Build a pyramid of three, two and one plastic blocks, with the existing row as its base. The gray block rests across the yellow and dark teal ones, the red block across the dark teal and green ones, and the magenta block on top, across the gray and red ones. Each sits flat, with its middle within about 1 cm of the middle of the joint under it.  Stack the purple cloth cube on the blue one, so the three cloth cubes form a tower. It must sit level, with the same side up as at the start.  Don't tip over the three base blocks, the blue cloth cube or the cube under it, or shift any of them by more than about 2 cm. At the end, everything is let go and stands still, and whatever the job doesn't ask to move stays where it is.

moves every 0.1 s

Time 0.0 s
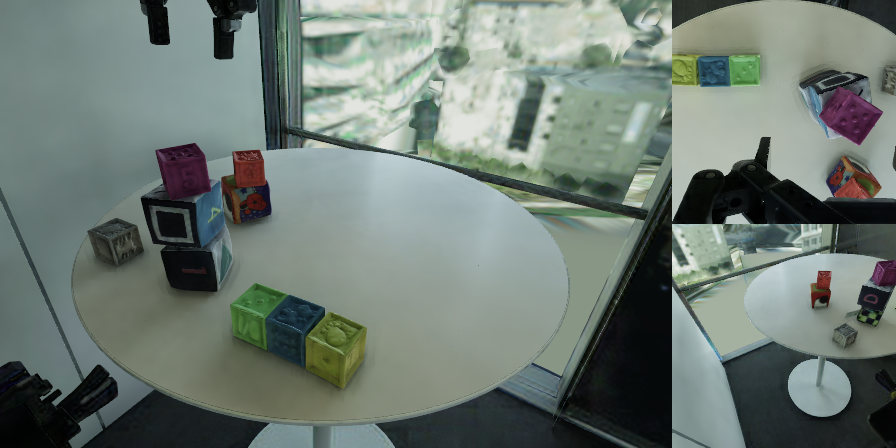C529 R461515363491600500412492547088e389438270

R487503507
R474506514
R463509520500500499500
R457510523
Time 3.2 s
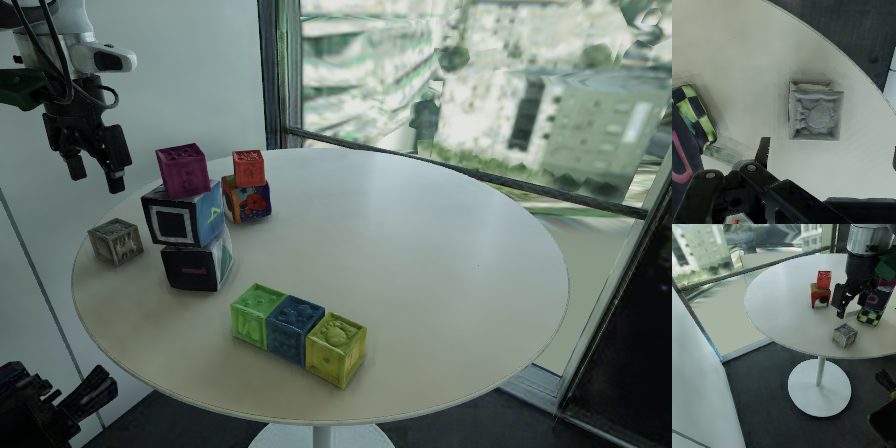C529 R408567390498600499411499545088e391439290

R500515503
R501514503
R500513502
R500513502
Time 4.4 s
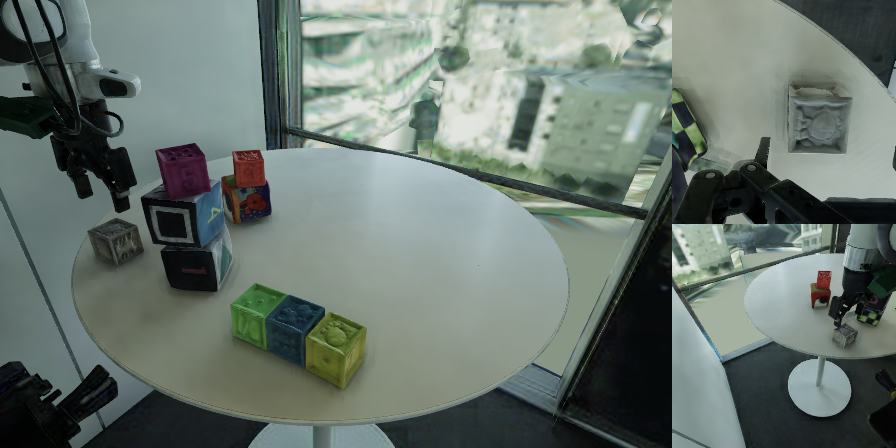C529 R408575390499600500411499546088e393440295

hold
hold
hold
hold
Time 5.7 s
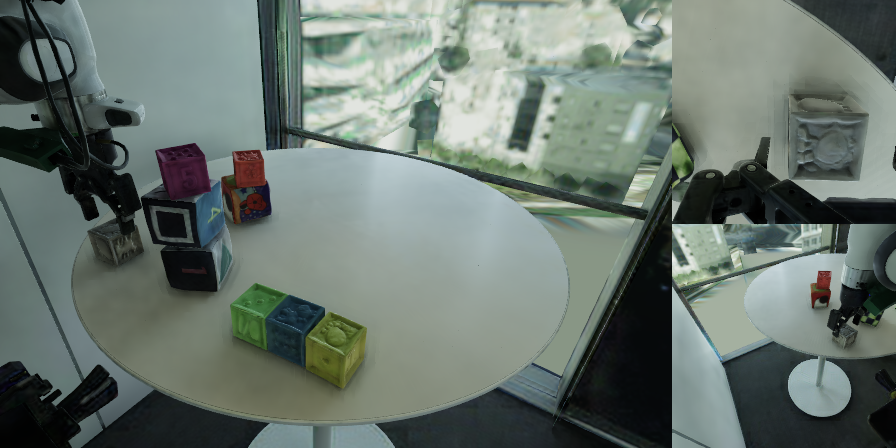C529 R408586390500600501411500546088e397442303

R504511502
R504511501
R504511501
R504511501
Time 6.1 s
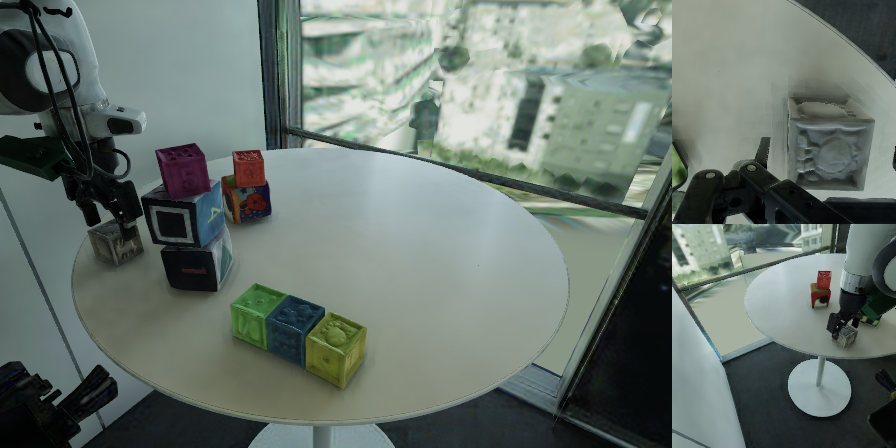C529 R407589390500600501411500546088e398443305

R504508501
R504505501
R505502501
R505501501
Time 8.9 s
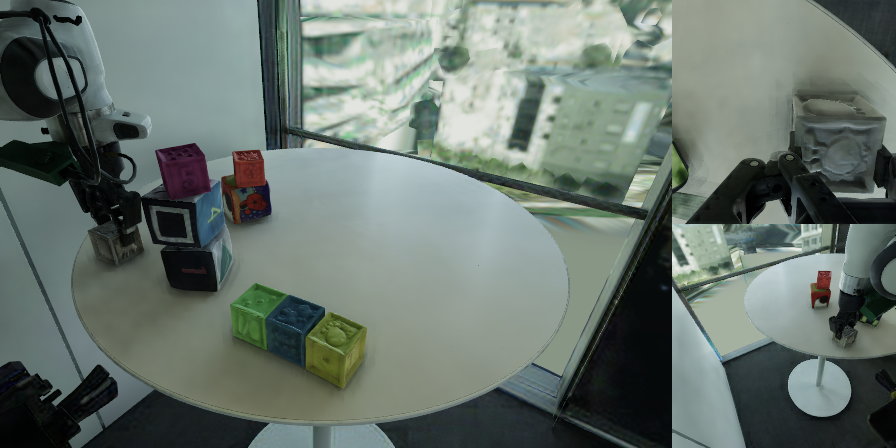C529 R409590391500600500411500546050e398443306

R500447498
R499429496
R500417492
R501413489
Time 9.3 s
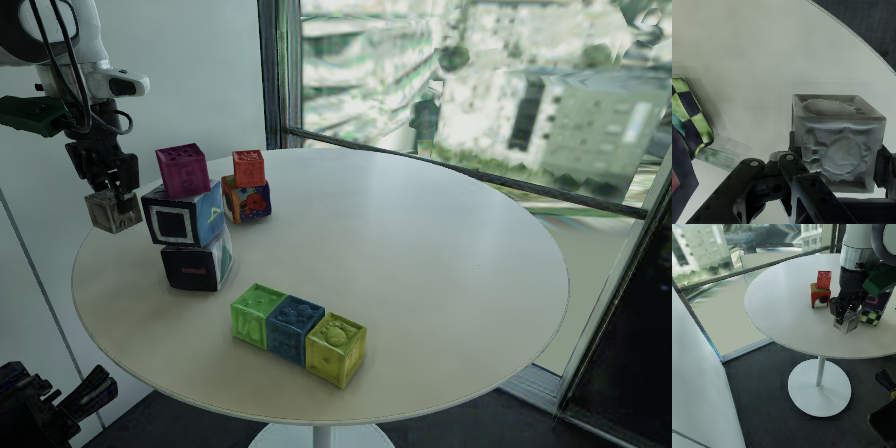C529 R411573393501600499412501548050e394440296

R504414484
R508417482
R515422478
R519426477
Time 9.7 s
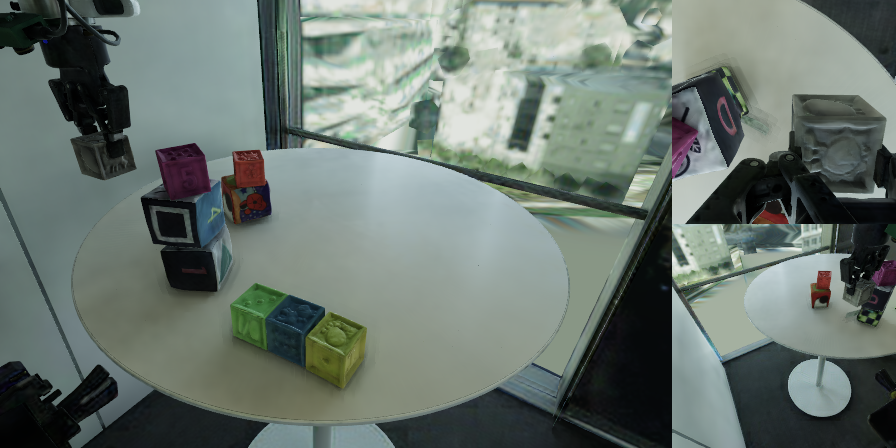C529 R416548389503600499412503548050e388438280

R526432473501499503490
R531436471501499503490
R537444467500499503490
R542450465500498503490
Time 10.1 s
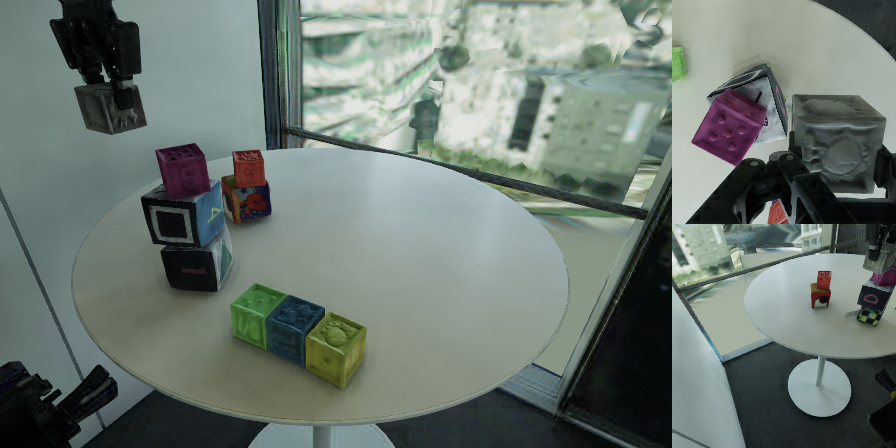C529 R427530381502600500413502549050e385439271

R541463466500498503490
R538473469500497502490
R535480471500497501490
R522487479499497501490
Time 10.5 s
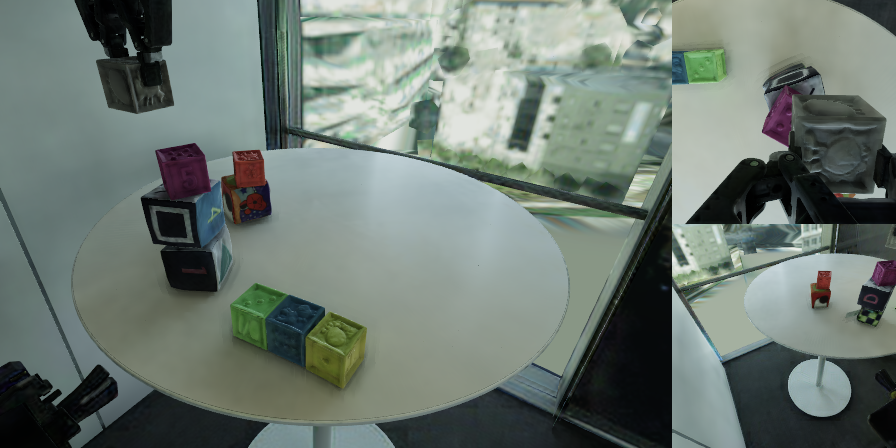C529 R441522373501600500413501550050e384439267

R522490479499497501490
R525491478500497501490
R531491474500497501490
R523492479500497502490
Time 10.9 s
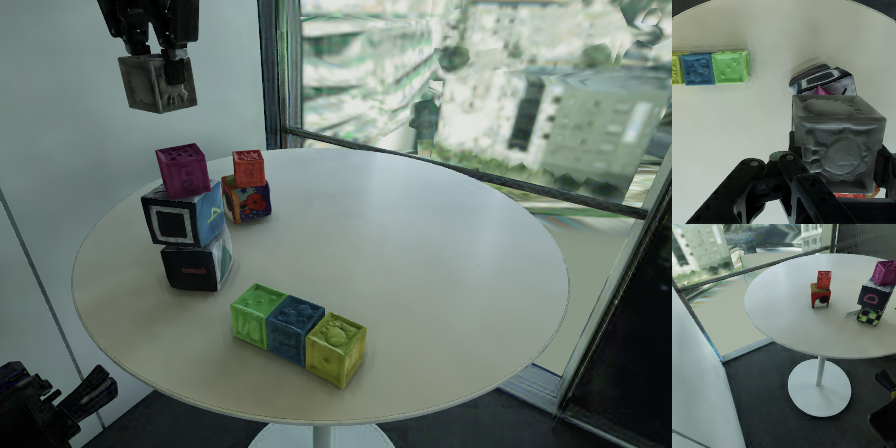C529 R451521367501600500414501550050e385439266

R524493478500496502490
R526495478500496501490
R531497475500496501490
R523498480500497501490
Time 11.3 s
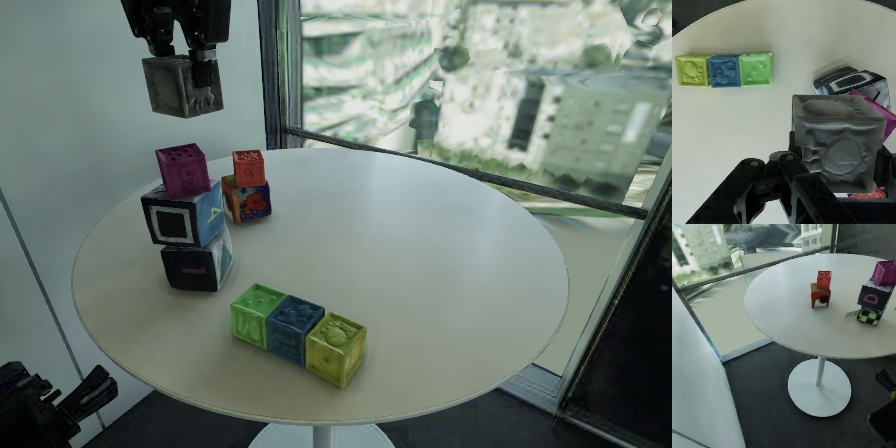C529 R460520360501600500413501550050e385439265

R525501481500497501490
R528504482500497501490
R533507480500497501490
R527506486500497501490
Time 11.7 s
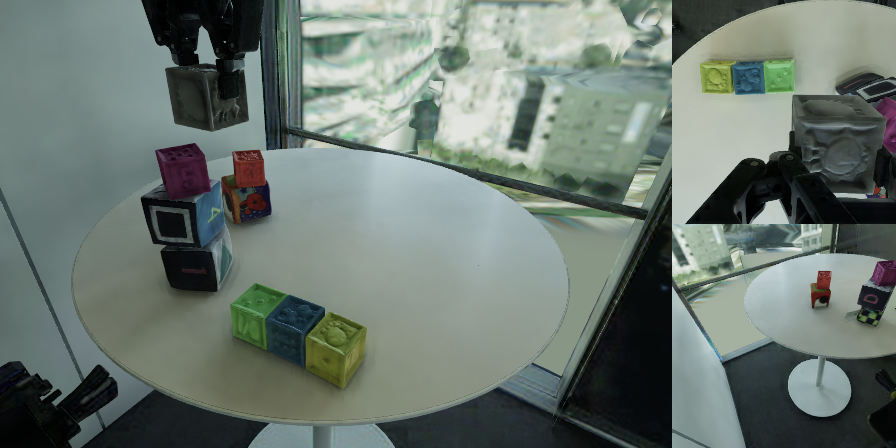C529 R469522353500600499414501551050e387439266

R528510487501497501490
R530514489502496500490
R535518486502496500490
R527515490502497500490
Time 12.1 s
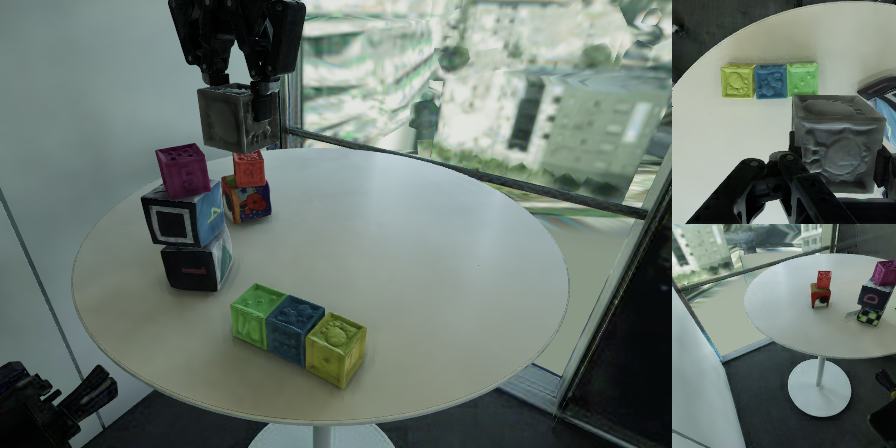C529 R477526347500600499414500550050e389439268

R526520490502497500490
R526524491502497499490
R528530489502497499490
R521525492501497499490
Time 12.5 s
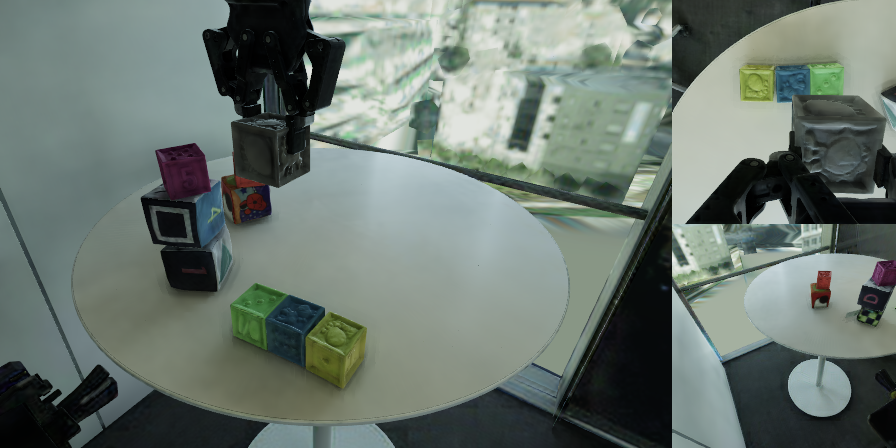C529 R486533343500600499414500551050e393438271

R518530492501497500490
R517533493502496499490
R518539492502496499490
R513531494502497499490
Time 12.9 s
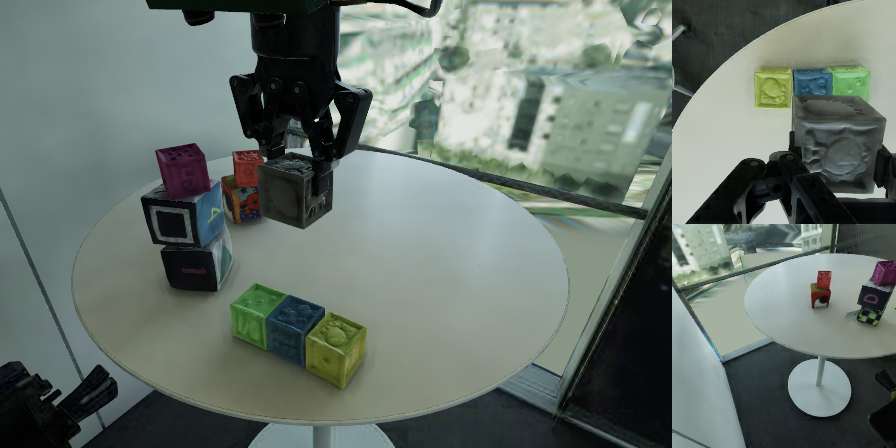C529 R491542340500600498414501550050e398438275

R511534495502497500490
R509537497503497500490
R510543497503497500490
R506534499503498500490
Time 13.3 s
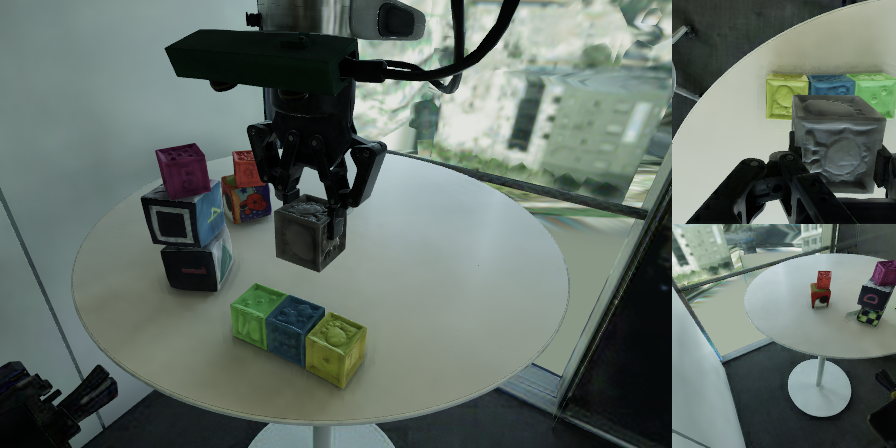C529 R495553337500600497413502550050e402439280

R504536501503498500490
R503536503504498500490
R502536503504498500490
R502534502504499500490
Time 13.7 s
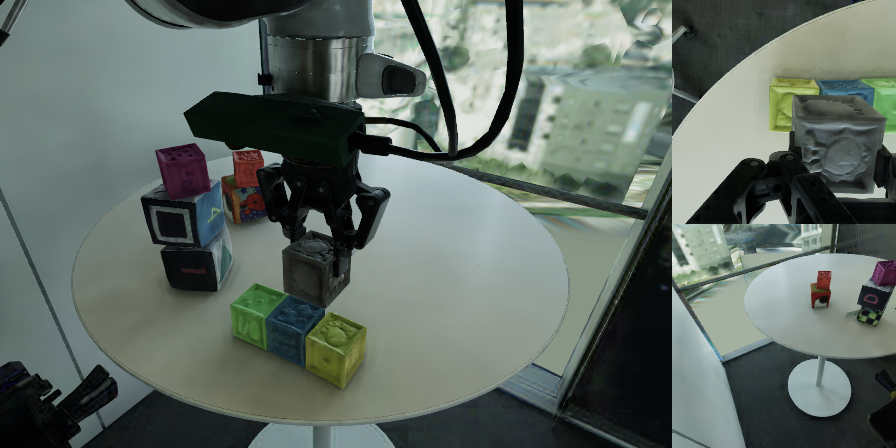C529 R496564337500600496413502549050e407440285

R501524502504499500490
R500519503504499500490
R499515504504498500490
R499514504504498500490
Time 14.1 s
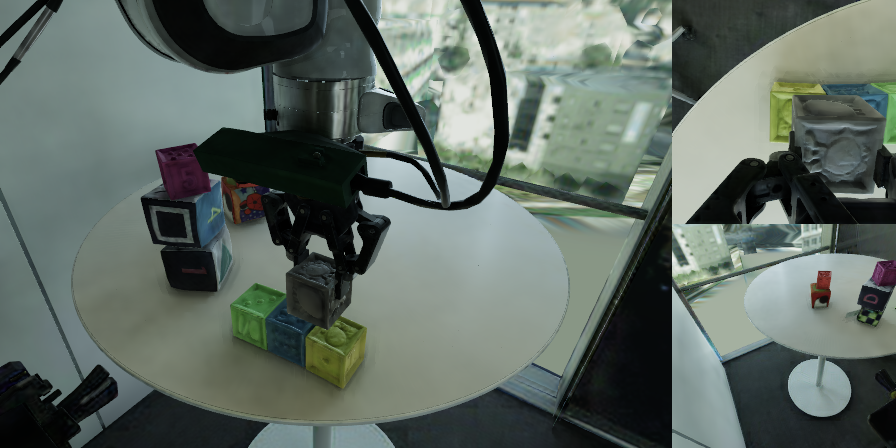C529 R497570337500600496413502549050e410441288

R498513503504499500490
R498512503504499500490
R498511503504499500490
R499511503504499500490
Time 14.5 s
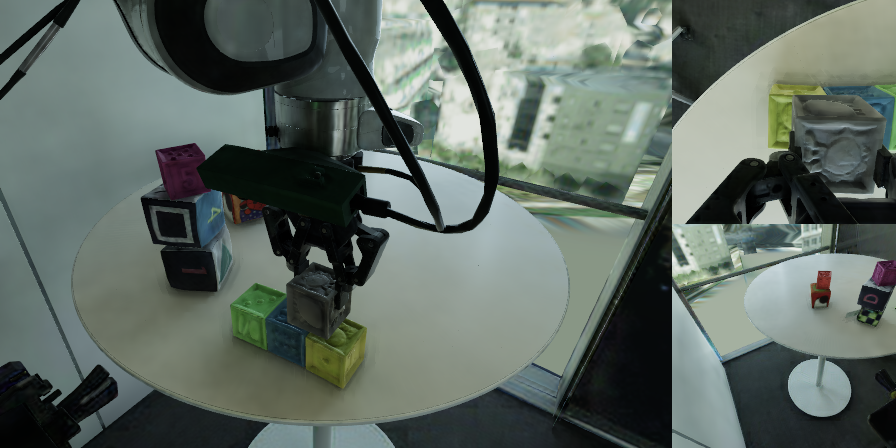C529 R497573337500600496413502550050e411441290

R499511503504499500490
R499508503504498500490
R498505503504498500490
R498502503504499499490
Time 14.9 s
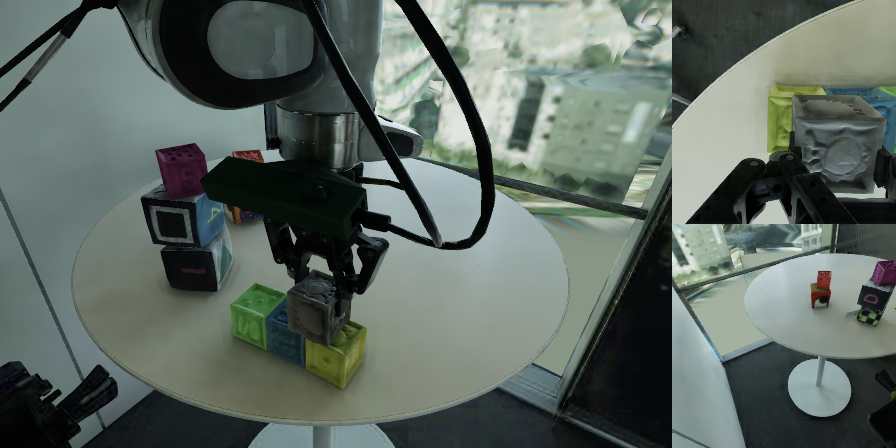C529 R497576337499600496413501549050e413442291

R498500503504499499490
R498500503504499499490
R498500502504499500490
R497500502503499500490
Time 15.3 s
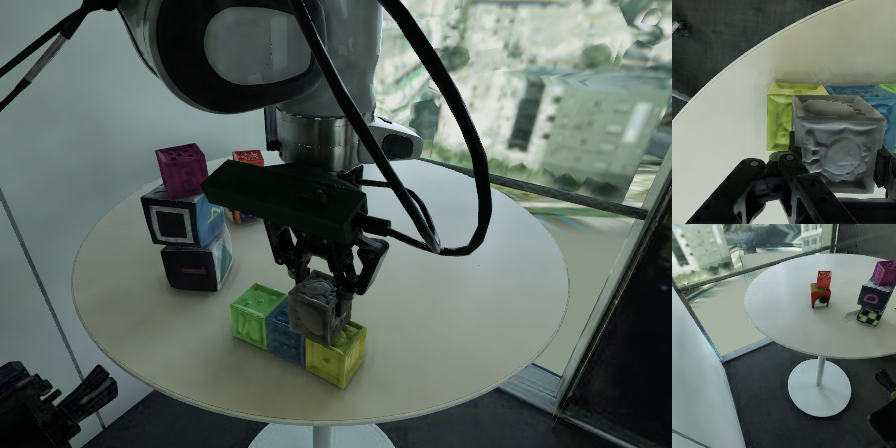C529 R497576337500600498413501549050e413442291

R498499501
R498498501
R498497501
R498497501
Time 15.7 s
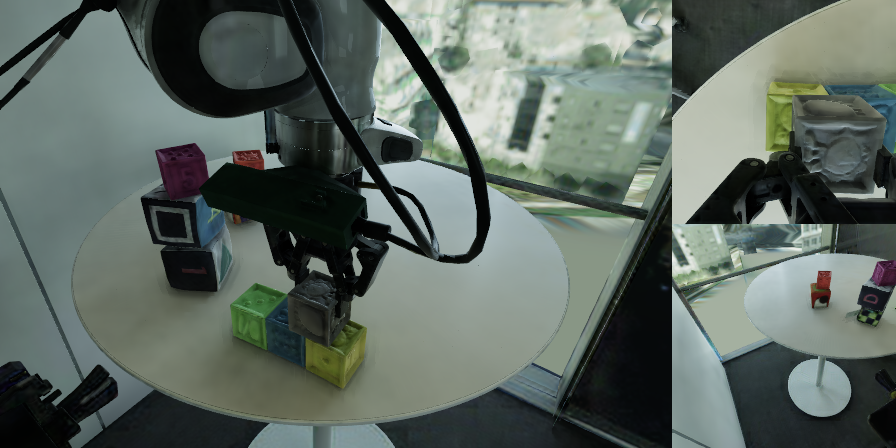C529 R497576337500600499413500549050e412442291

R498498501
R499499500
hold
hold
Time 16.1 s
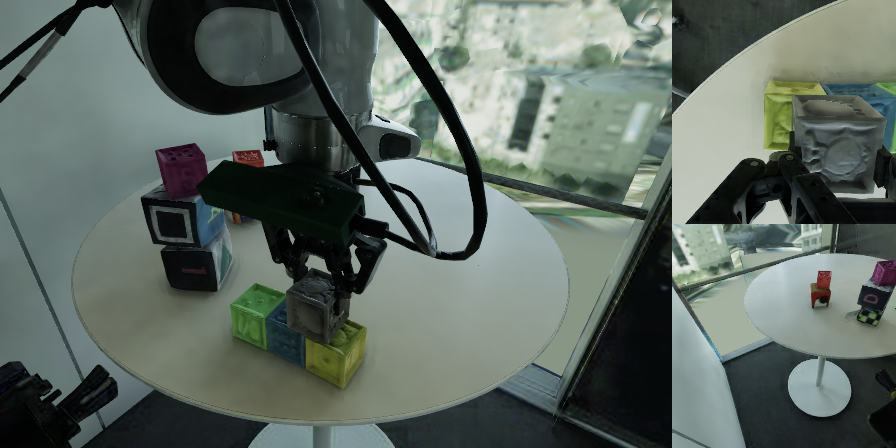C529 R497576337500600500412500548050e412442290

hold
hold
R499501501
R499501503
R499501502
R499501502
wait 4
R500503501
R500505501
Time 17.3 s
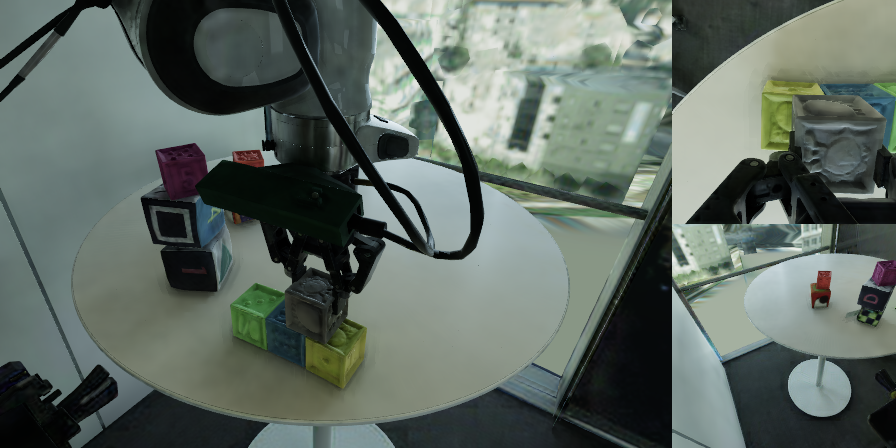C529 R496576338500600500412500548050e412442291

R500505501500501500539
R501504501500500500539
R502504501500500500539
R503503501500500499532
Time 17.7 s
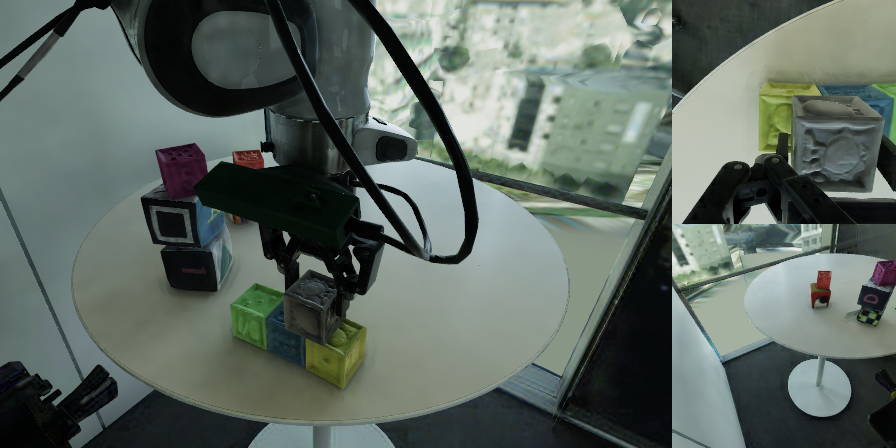C529 R496576338500600500413500549070e412442291

R503503501500500499523
R502503501500500500514
R502504500499500500506
R502503500
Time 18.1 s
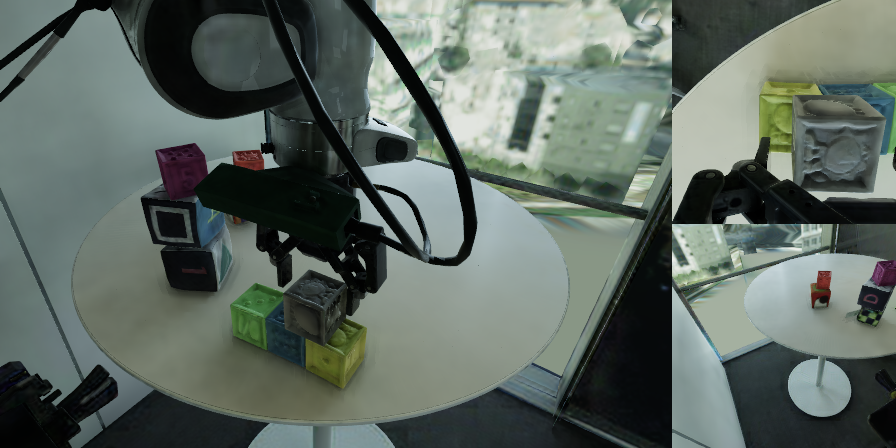C529 R496577338500600500413500549088e412442291

R502502500
R502501501
R502500501
R502499501
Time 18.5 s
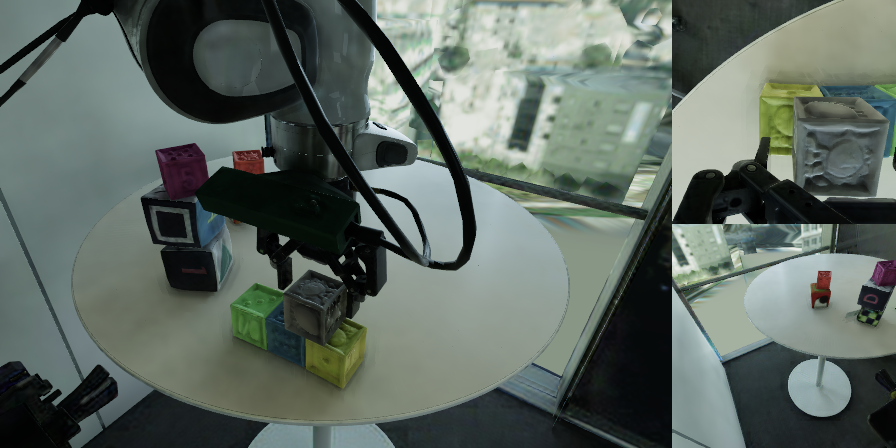C529 R496577338500600500413500549088e413442291

R502499501
hold
R500485501
R500471501500499500500
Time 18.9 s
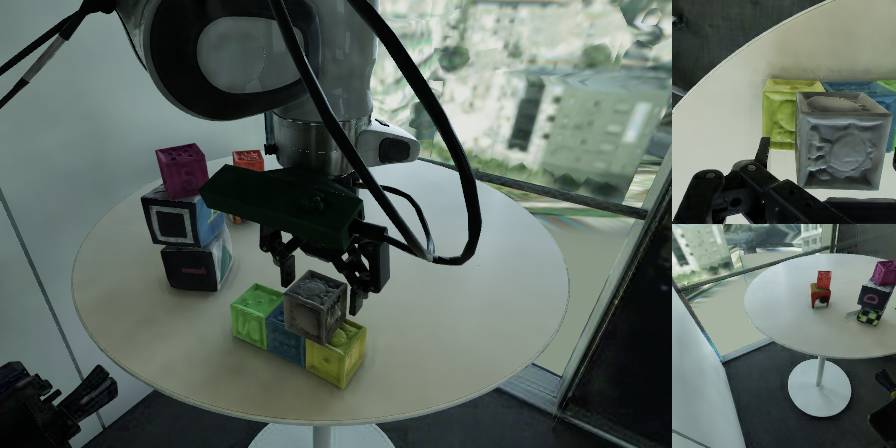C529 R497576338501600500413500548088e412442291

R496454510500494500500
R490440518499490501500
R485445529499488502500
R483456535499488502500
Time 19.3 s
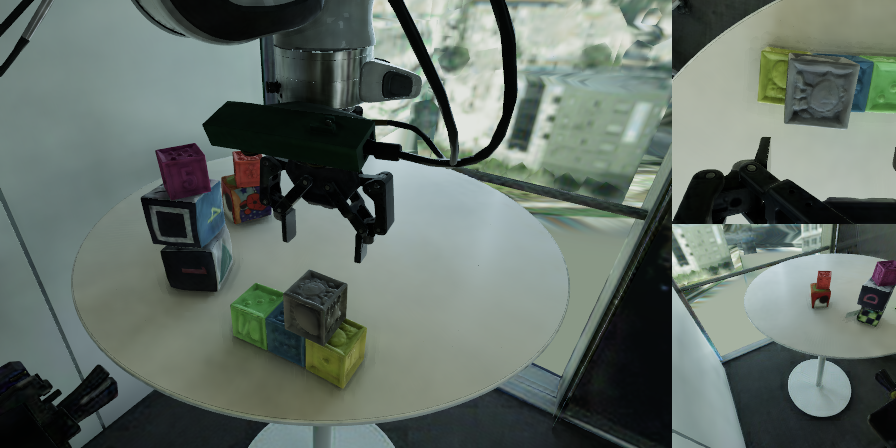C529 R497563346502600501409501541088e408440288

R484469535499488502500
R485481536498488502500
R486488537498489502500
R487492539498489502500
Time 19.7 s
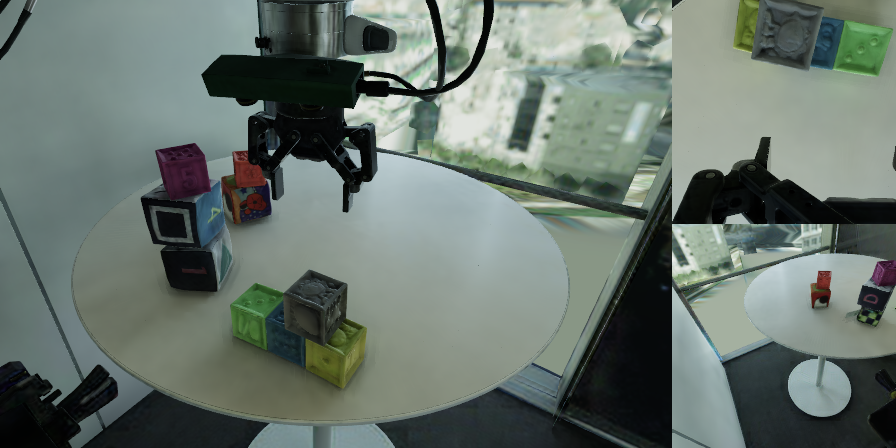C529 R493556359502600502405502530088e407440289

R488495541498489502500
R487497542498489503500
R487498543498489503500
R486497543498489503500
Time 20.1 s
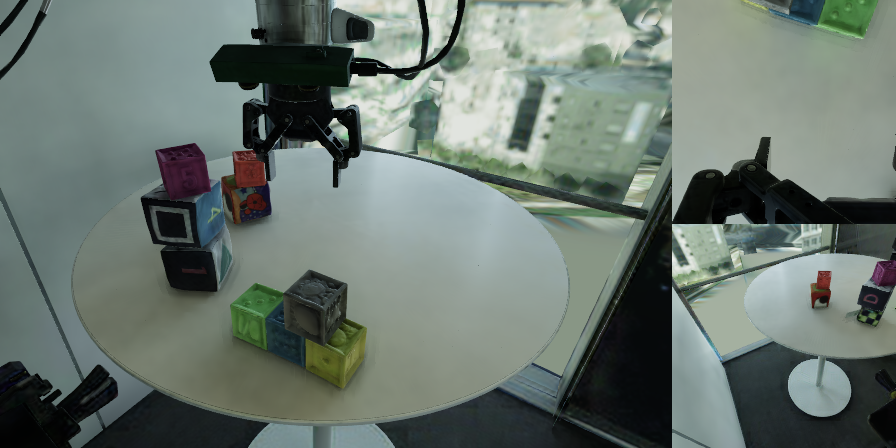C529 R489555373503600502402503519088e408442295

R484497543498489503500
R483496543498489503500
R482496542498489503500
R481496542498490503500
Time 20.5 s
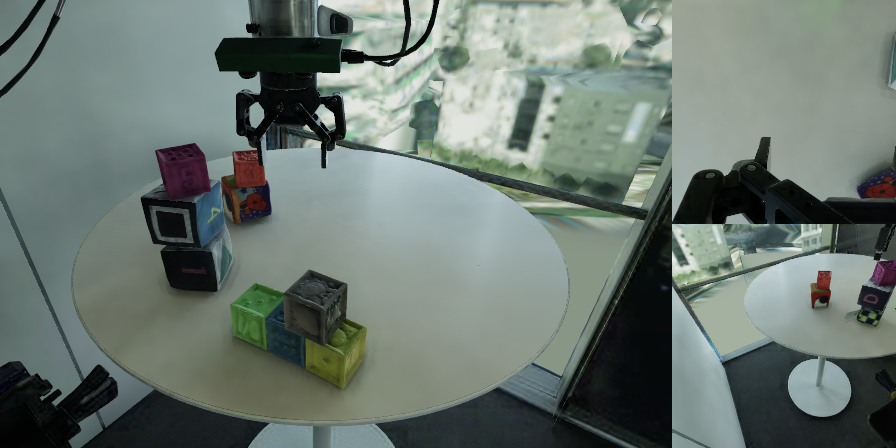C529 R485554387503600501400503508088e410444301

R480496541498490503500
R478496540498489503500
R477496540498489503500
R476495539498489503500
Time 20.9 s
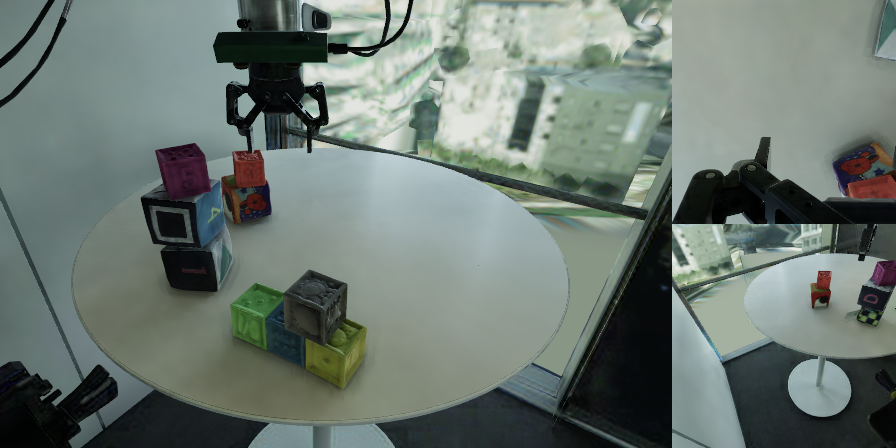C529 R478554400503600501400503497088e411446307

R475495538498489503500
R474495538498489503500
R473496537498490503500
R474497537498490503500
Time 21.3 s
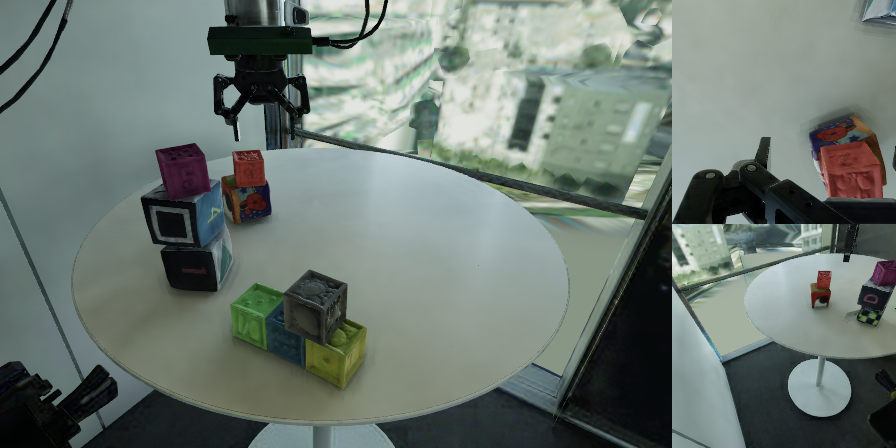C529 R470553413502600502401502486088e411448313

R476498534498490502500
R479498529498491502500
R483498523498492502500
R489498514498495502500
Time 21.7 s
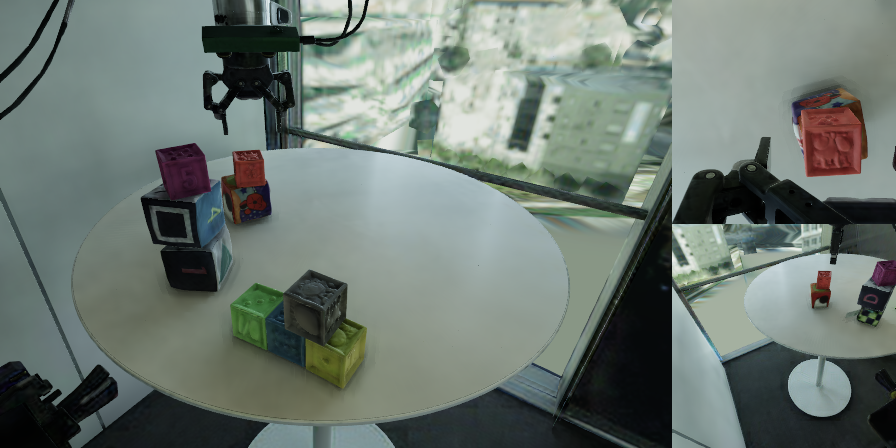C529 R463554422501600502402502478088e411451318

R492499510498496502500
R494500508497497501500
R493501507497498501500
R493501506497498501500
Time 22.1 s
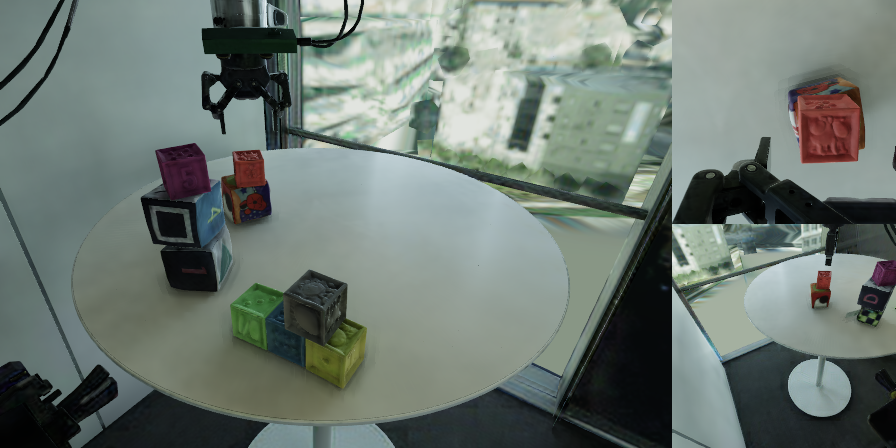C529 R461555426501600502403501476088e411453320

R493500505498499501500
R494500504
R495499504
R495499504
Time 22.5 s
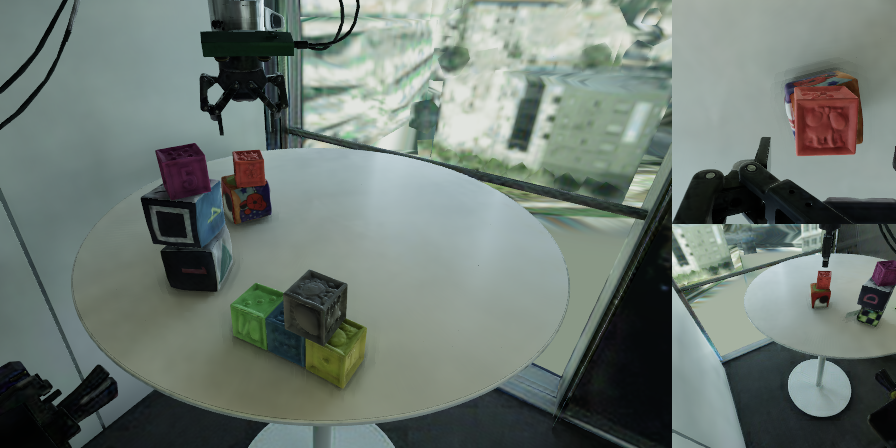C529 R460556428501600502403501474088e412454322

R496498502
R497498500
R498497498
R498497498
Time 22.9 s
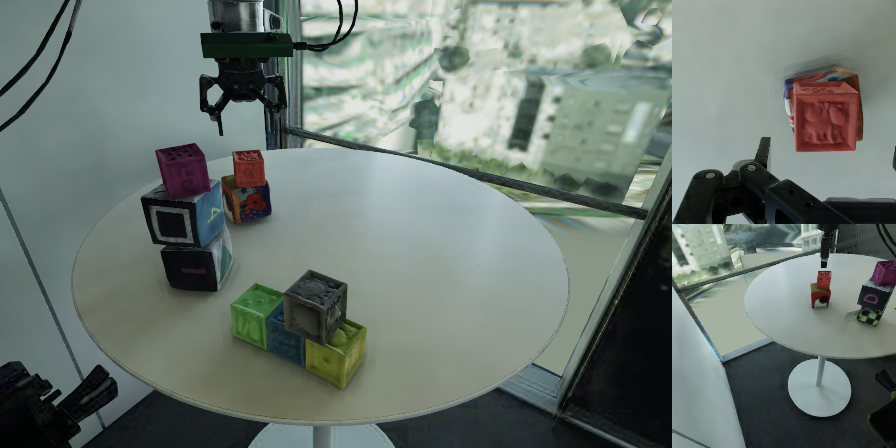C529 R459556429501600502403501474088e412454323

R498496497
R498496497
R499497497
R499498498
hold
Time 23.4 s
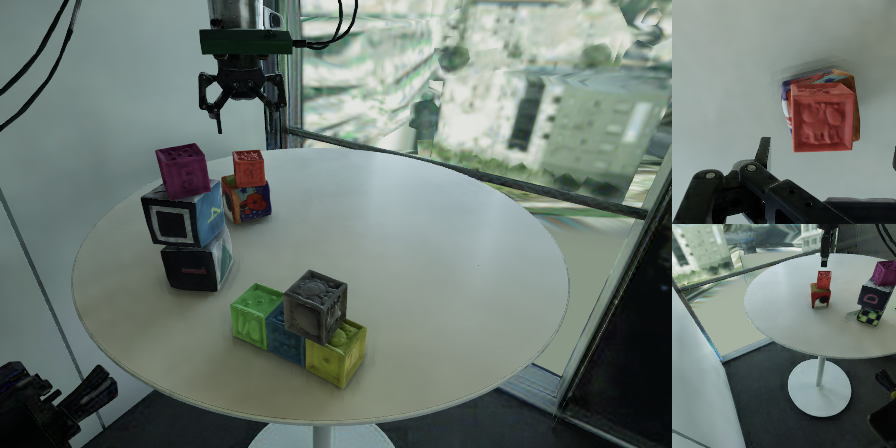C529 R459555429500600501403500475088e412454323

hold
hold
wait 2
R500512500499498500500
R500522500499497500500
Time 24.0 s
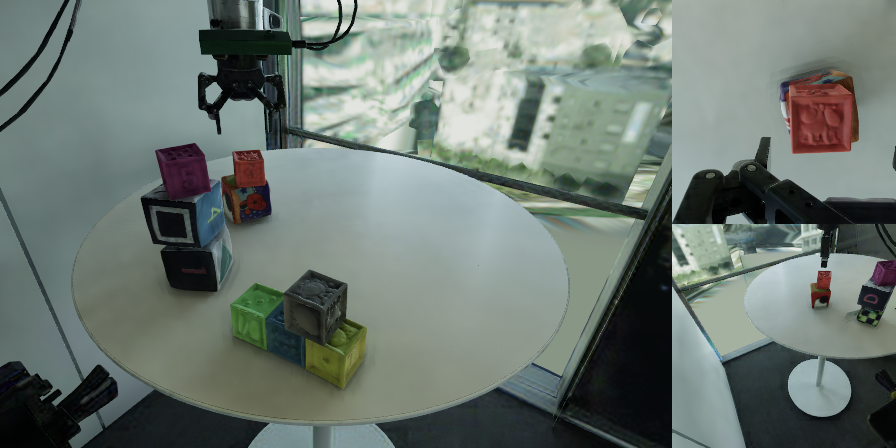C529 R458556428500600500403500475088e412455323

R500529500500496500500
R501529501501496499500
R502521502502496499500
R502517502502496499500
